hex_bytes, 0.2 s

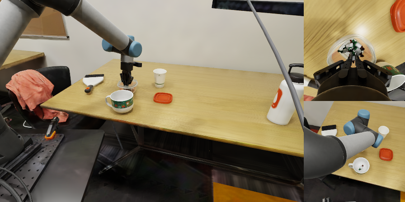R -161 472 944, -9 97 -23, 60 -13 -79, 10. Camera 518, 0 52 86, 100 0 0

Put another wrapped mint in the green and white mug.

7F880679D800800800FE9
